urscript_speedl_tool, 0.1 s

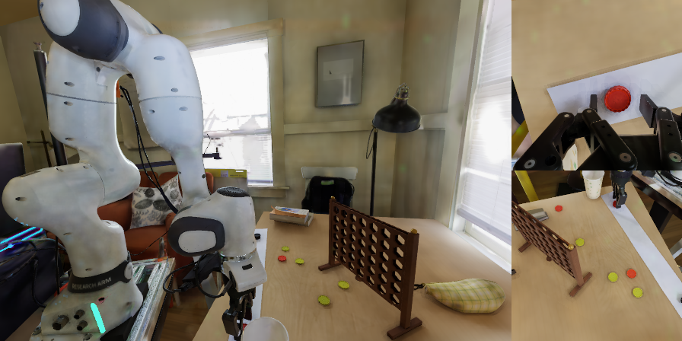R -55 467 427, 0 100 0, 34 0 94, 53. Camera 492, -1 19 98, 100 5 0

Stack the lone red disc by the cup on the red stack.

speedl(in_tool([-0.005, 0.009, -0.069, 0.00, 0.00, 0.00]), a=5)
rq_move(101)
